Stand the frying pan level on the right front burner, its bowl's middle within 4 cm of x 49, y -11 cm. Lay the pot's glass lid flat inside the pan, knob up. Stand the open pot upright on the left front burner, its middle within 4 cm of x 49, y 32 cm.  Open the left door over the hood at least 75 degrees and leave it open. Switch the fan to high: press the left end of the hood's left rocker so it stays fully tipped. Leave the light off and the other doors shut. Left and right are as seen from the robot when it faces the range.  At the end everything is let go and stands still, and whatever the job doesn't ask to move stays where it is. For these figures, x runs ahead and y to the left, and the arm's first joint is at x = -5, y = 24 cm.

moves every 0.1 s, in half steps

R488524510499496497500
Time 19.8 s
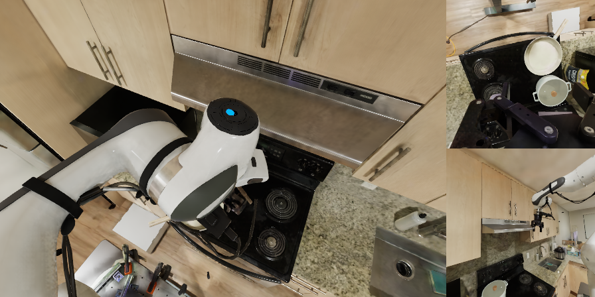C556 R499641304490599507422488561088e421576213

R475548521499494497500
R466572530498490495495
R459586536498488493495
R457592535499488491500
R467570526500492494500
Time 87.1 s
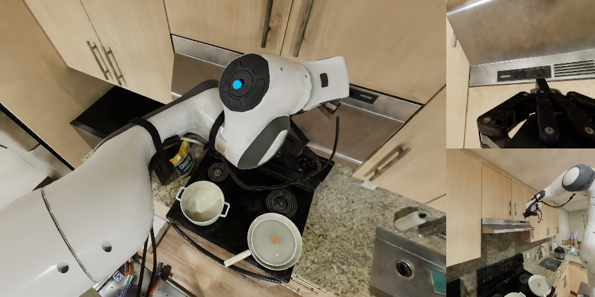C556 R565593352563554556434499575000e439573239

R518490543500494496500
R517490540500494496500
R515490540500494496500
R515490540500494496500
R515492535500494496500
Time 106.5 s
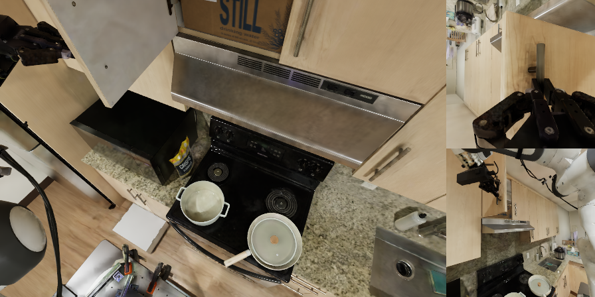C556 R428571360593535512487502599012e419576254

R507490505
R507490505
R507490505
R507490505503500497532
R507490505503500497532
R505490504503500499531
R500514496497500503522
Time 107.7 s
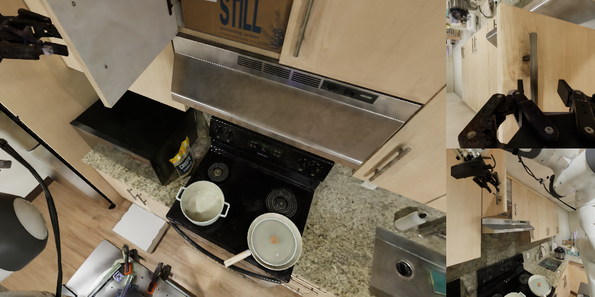C556 R422565361593533515485498599053e418577257

R452498485495504502500
R462500486494504504506
R469502486494504504506
R471502485494504504505
R472502483495504502500
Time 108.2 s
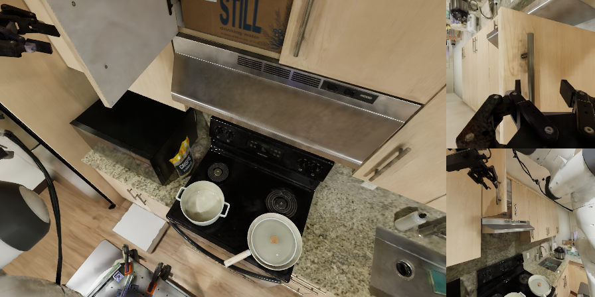C556 R417564361593533515485498599059e415579261

R474504484495504502500
R474504484495504502500
R475504482495504502500
R476504483495504502500
R481506482495504502500
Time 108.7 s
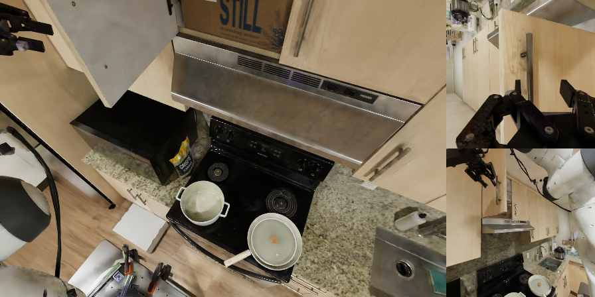C556 R414563361593534515485498599059e414580263

R485506484496504500500
R489508483496504500500
R491508484494504500500
R492508482494504500500
R490508481496504500500
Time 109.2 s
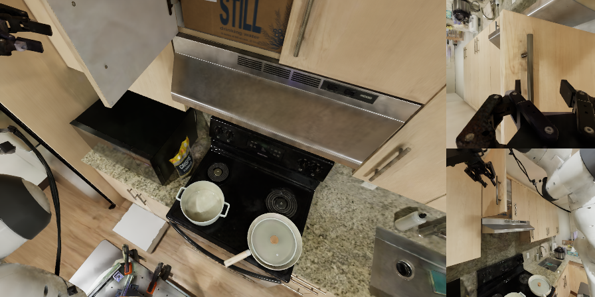C556 R413563360593534514486499599059e413580264

R490506486
R493504491
R498502495
hold
hold
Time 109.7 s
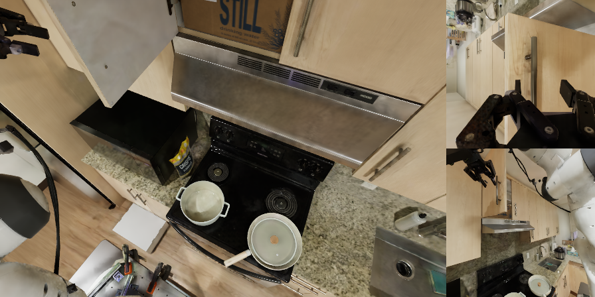C556 R412564358593534513486500599059e413581264

hold
hold
hold
hold
hold
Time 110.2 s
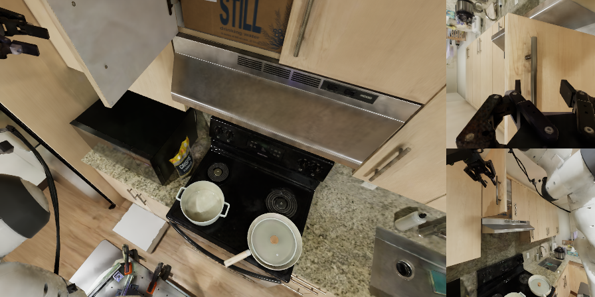C556 R412564358593534513487500599059e413581264

hold
hold
hold
hold
hold
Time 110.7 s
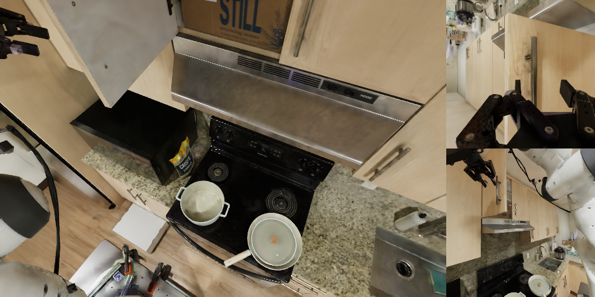C556 R412564358593534513487500599059e413581264

done
